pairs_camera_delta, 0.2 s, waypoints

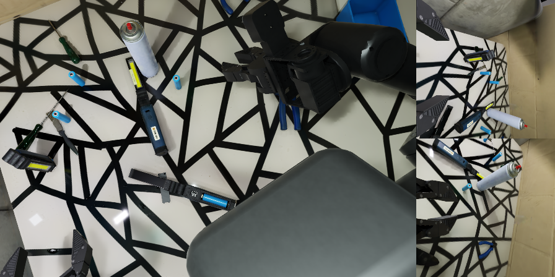R 58 -169 671, -43 -29 86, 76 -63 17, 32. L -326 199 627, -25 -65 71, 95 -30 6, 108. Camera 819, 0 -18 -98

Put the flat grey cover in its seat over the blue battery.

R: position x=-14 y=+49 z=+13 rotation rx=-5.2 ry=+7.7 rz=+2.3 grip=-1
